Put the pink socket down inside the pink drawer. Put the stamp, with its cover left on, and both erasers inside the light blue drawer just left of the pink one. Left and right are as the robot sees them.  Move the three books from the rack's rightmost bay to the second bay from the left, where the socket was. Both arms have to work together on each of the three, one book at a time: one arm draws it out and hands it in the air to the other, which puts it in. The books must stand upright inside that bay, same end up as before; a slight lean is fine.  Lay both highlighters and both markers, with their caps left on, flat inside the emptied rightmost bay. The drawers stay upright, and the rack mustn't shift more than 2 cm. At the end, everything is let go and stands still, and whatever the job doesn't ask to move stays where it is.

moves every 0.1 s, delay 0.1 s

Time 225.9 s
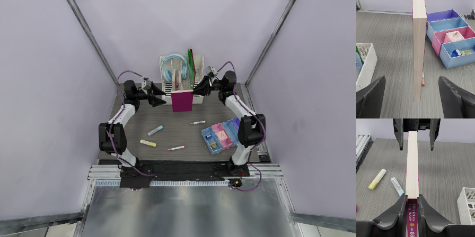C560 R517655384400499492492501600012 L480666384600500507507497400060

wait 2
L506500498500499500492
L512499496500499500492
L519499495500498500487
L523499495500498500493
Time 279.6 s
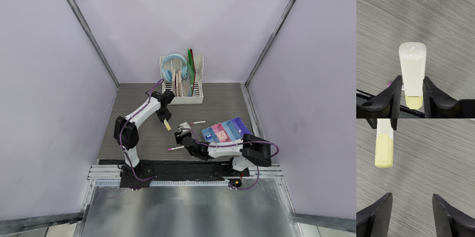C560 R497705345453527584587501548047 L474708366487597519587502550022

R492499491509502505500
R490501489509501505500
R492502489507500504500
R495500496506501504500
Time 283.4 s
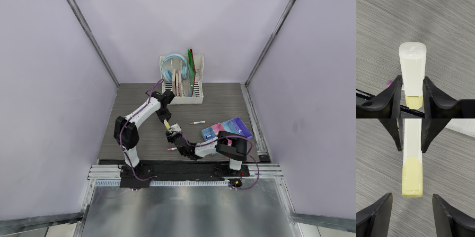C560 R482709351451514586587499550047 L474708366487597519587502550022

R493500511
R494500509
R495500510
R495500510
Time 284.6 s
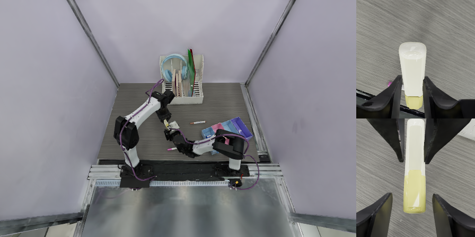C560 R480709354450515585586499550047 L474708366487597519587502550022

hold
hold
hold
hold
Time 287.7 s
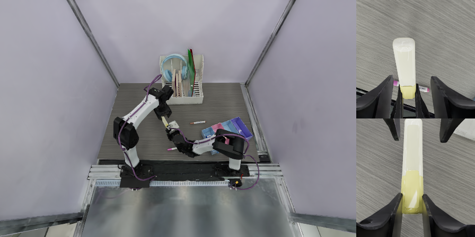C560 R479709354450515585586499551022 L473700369489597522586498550042

L450492495496501502500
L462496490497503502500
R505499504499501499490 L464501483498504501500
R510497507497503499490 L465506479498504500500
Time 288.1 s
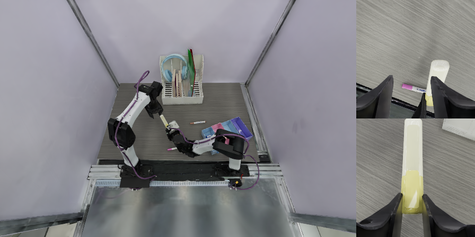C560 R479709355450515585586499551022 L459697370486597520585501553042

R521493515494507498490 L470511481498504500500
R530488521491510498490 L476509489
R527485518492509499490 L488506497501503499500
R529482519490510499490 L495506499501503499500
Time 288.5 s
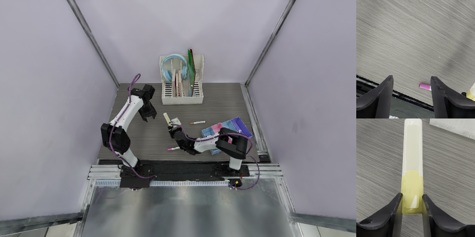C560 R485708360456520588589499545022 L451699365486597518585503552042

R528485519489510498490 L497505499
R528486519488510497490 L498504499
R531484521488511498490 L498503498
R534485522487511499490 L498503498
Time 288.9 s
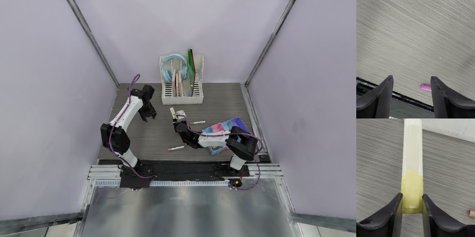C560 R494704367467527590594502534022 L450699365487597518586502551042

R531488518487509499490 L498502498
R532487518487510499490
R532486518486510499490
R530486516487509500490
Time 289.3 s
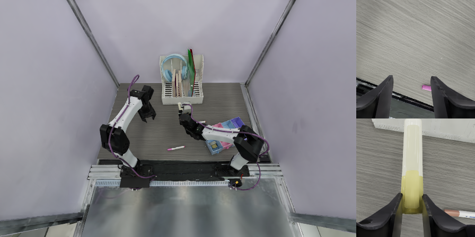C560 R505700376479537591598505521022 L450700365487597519587502550042

R531485517487509500490
R534485517486510501490
R531486516487509501490
R531485517487509502490
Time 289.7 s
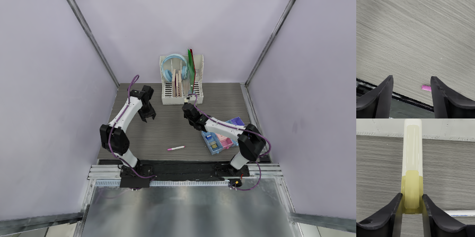C560 R514696384488546588599508509022 L450700365487597519587501550042

R532489517486509501490
R529493516486508501490
R527497519485508501490
R527502522484509501490
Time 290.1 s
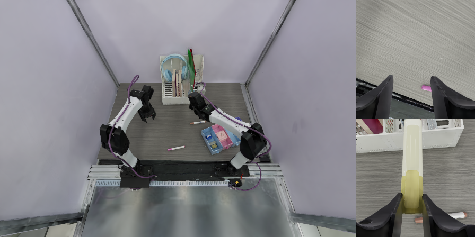C560 R524689392496552585599512497022 L450700365487597519587501550042

R523505520484508501490
R520508523485506501490
R517512525485504501490
R511512519487502501490
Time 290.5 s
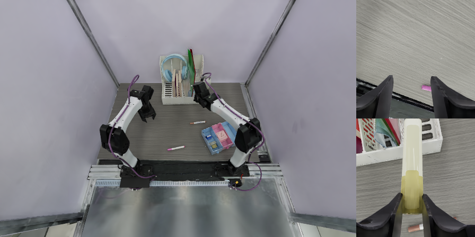C560 R532688403503561579598514486022 L450700365487597519587501550042

R506517522488500501490
R504520523489499501490
R501516519491498500490
R501517521492498500490
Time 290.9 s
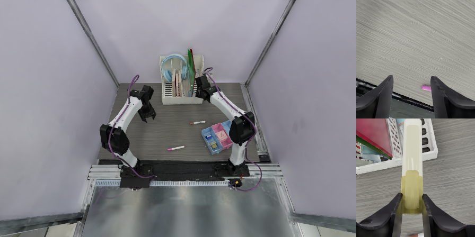C560 R535692411504567574597514482022 L450700365487597519587501550042

R502516519492497500490
R503512521493497500490
R502512519493497499490
R503512514493497498490
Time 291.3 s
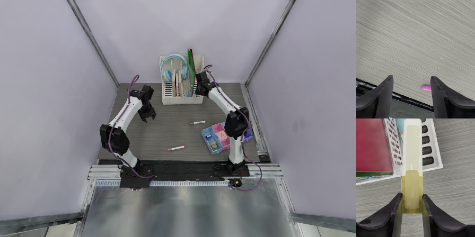C560 R535696420502570571597516481022 L450700365487597519587501550042

R502511509493496498490
R502509506494496498490
R501508503494496498490
R500506502495497498490
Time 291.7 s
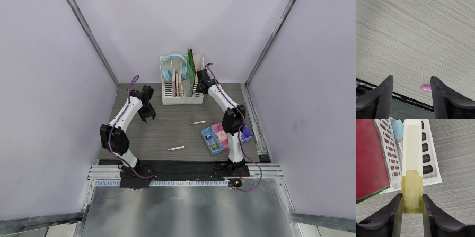C560 R537699426502573569597516481022 L450700365487597519587501550042

R500506502495497498490
R501507502495497498490
R502507503495497498490
R502507501496497498490
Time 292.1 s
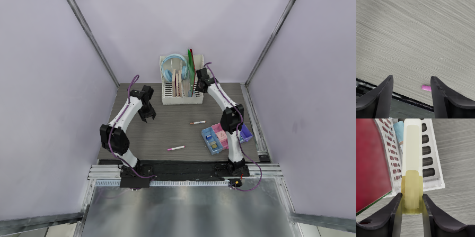C560 R536700429501574568597516482022 L450700365487597519587501550042

R502505498496498498490
R502504496496498498490
R501503495497498498490
R501502496497498498490
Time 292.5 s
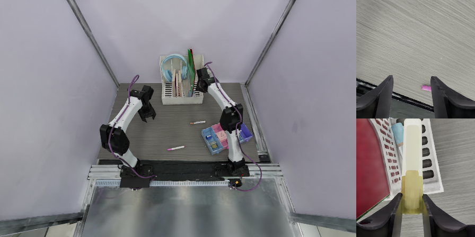C560 R537701430501574567597516481022 L450700365487597519587501550042

R501503496497498498490
R501502496497498498490
R500502497
R500501498
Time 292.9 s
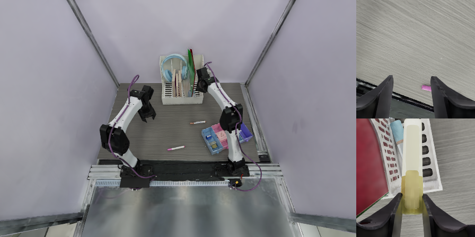C560 R537702429501575566597515482022 L450700365487597519587501550042

hold
hold
hold
hold
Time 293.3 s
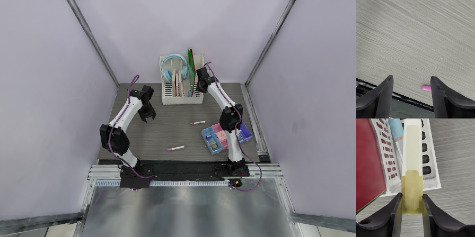C560 R537702428501576564598513483022 L450700365487597519587501550042

R499503505
R499508508499500501490
R499515514
R499522517497500500490
R500525518496500500490
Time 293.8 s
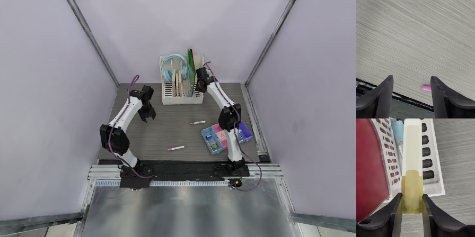C560 R536703431500576565598514483022 L450700365487597519587501550042

R500525518495499500490
R500523510496499500490
R500521504496499500490
R501519498496499500490
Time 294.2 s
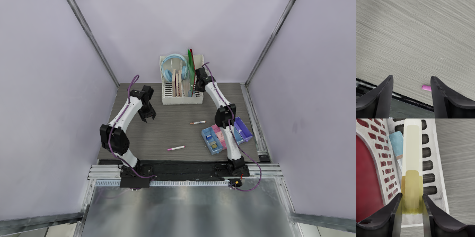C560 R536711438500578563598514483022 L450700365487597519587501550042

R501518499
R500518499
R499520499
R499516501
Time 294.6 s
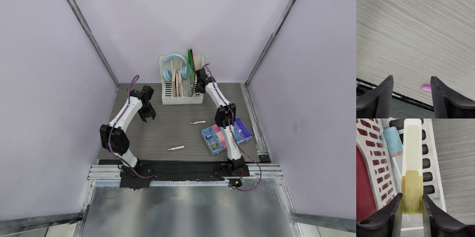C560 R537715437500580560598513483022 L450700365487597519587502550042

R499516503
R499512503
R499510504
R498510504
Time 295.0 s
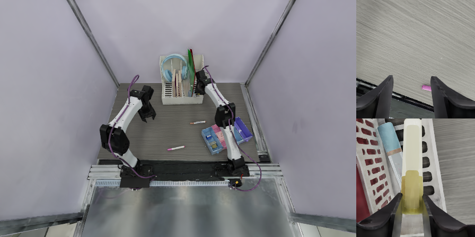C560 R537719437500581559598513483022 L450700365487597519587502550042

R499508503
R499504503
R499502503
R499502502
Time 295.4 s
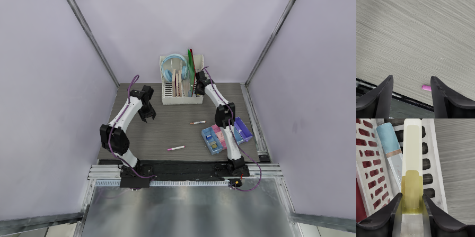C560 R537721437500581559598513483022 L450700365487597519587502550042

R499502501
R499503501
hold
R499497501
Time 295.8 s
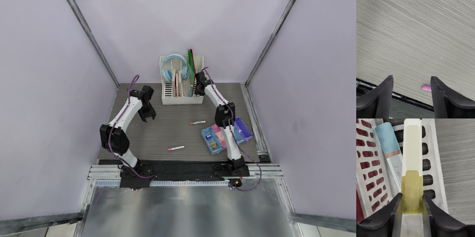C560 R537722437500581559598513483022 L450700365487597519587502550042

R499494502
R500494501
R500494500
R500495500
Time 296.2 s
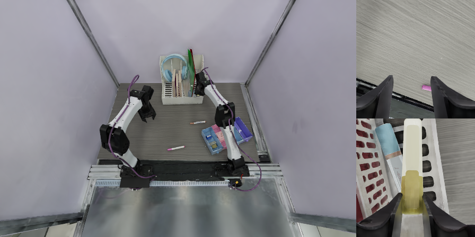C560 R536723438500580560598513483022 L450700365487597519587502550042

R500494500
R500494500
R500494500500500500514
R500494500500500500510
R500494500500500500509
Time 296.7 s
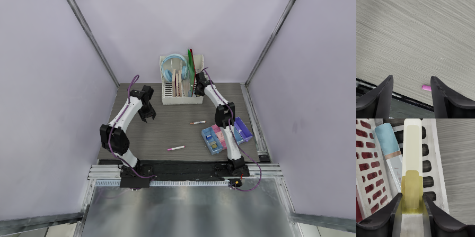C560 R536723438500580560598513483027 L450700365487597519587502550042

R500495499
R501499498
R501501498
hold
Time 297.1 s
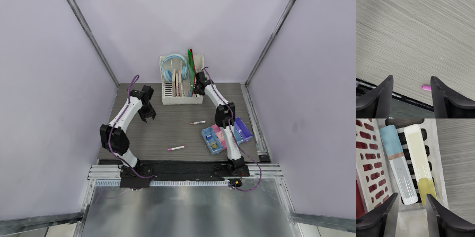C560 R536722438499580560598513483032 L450700365487597519587502550042

hold
hold
R500502500
R500498498
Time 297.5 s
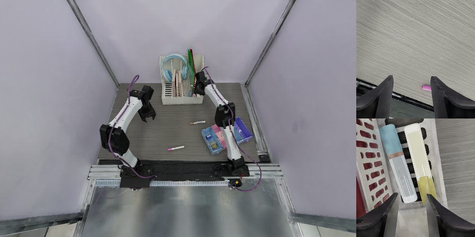C560 R536721438499580560598513483032 L450700365487597519587502550042

R500494497
R500482494
R500471491502500500500
R500457489503501500500
R500448486504501500500
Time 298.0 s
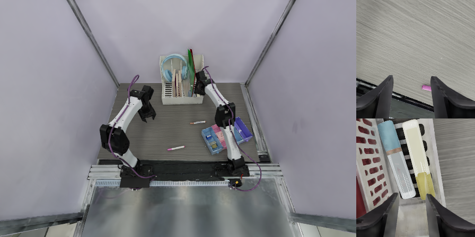C560 R537719436500581559598513483032 L450700365487597519587502550042

R499444479505501500500
R497445473505501499500
R496451462505502499500
R495459455504504498500
